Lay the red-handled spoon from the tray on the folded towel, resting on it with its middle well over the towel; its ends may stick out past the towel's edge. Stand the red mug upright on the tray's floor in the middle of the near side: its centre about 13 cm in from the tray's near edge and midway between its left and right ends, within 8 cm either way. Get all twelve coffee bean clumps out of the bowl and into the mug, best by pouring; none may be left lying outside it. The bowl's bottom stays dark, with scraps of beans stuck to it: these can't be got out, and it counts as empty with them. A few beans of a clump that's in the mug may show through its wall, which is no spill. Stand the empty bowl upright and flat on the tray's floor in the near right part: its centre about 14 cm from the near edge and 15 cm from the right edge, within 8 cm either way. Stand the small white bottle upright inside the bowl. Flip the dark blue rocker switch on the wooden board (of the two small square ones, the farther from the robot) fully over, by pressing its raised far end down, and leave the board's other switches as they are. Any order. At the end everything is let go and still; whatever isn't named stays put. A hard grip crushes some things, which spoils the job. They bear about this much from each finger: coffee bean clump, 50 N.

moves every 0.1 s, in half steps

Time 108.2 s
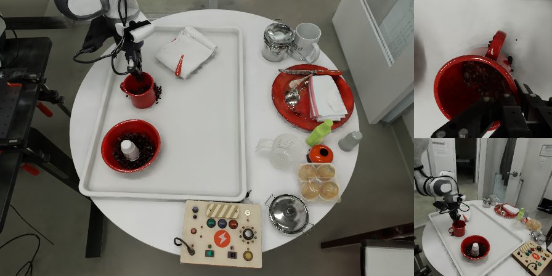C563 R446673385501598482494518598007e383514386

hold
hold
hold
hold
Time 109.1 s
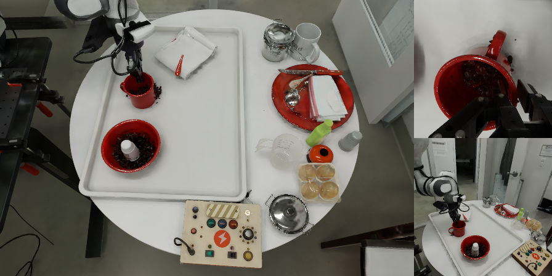C563 R446673385501598482494518598021e383514386

R499498499500498500517
R500468503500500500508
R498440507
R514416477
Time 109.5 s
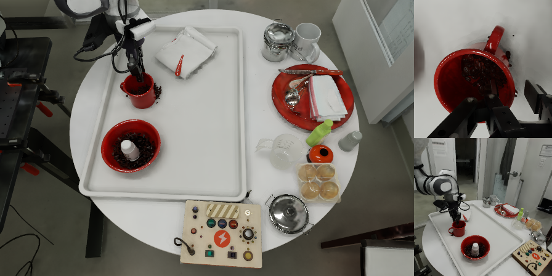C563 R448670386503599483494517598035e383512384

R524402443500502500500
R530418417500502500500
R531440403500502500500
R530464401500500500500
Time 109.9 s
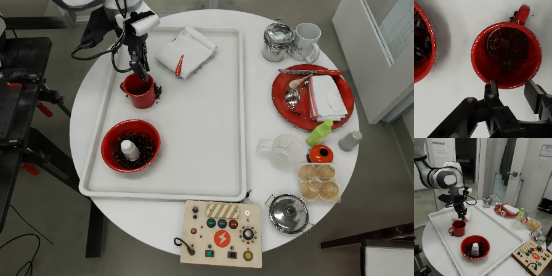C563 R454659376505599485496515599035e380506378

R518480425
R522488429500500500500
R528490429500498497500
R537488421502498496500
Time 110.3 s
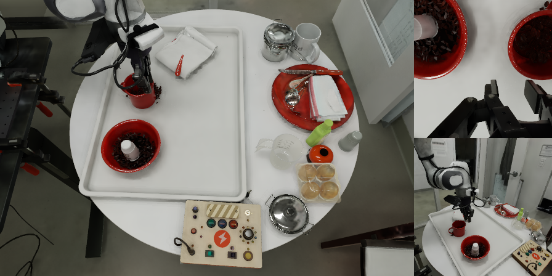C563 R458657364506599485497515599035e383505372

R532490437
R538492437503500497500
R542492439503500497500
R549494432503500495500
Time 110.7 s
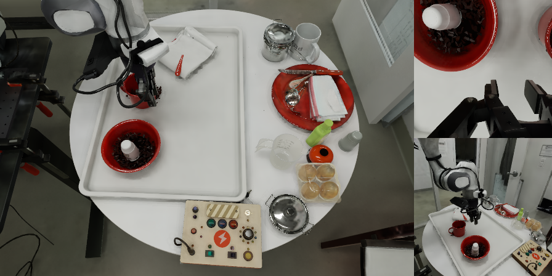C563 R463656353507599486498514599035e385505366

R541496444
R543500440503500495500
R546504437
R553506431504500496500
